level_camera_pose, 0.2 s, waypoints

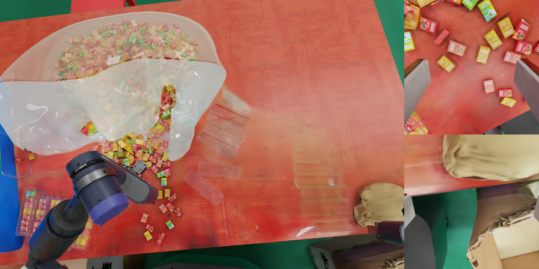R 426 746 -29, 0 100 2, 100 0 -4, 90. L -219 732 85, 0 100 0, 85 0 -52, 63. Camera 853, -6 95 30, 100 7 0
R607687243500600502600500496090 L445683271500600500585500448063

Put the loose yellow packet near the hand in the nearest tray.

R606687243501600502600500496090 L438694270500600500557500418043
